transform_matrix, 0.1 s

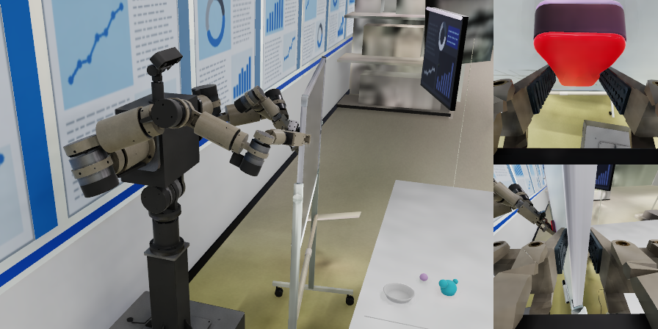R 532 -12 506, 12 96 -27, 99 -13 -2, 22. L 446 370 312, 59 8 -80, 14 -99 0, 50. Camera 935 -1682 1036, -32 88 -34, 94 34 0
right matrix: 0.055 0.991 0.124 0.532 0.264 -0.134 0.955 -0.012 0.963 -0.020 -0.269 0.506; gripper: 0.022
left matrix: 0.792 0.140 0.595 0.446 0.111 -0.990 0.085 0.370 0.601 -0.001 -0.799 0.312; gripper: 0.050

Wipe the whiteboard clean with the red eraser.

right matrix: 0.056 0.991 0.124 0.532 0.264 -0.134 0.955 -0.011 0.963 -0.021 -0.269 0.506; gripper: 0.015
left matrix: 0.791 0.140 0.595 0.445 0.111 -0.990 0.085 0.384 0.601 -0.001 -0.799 0.314; gripper: 0.045
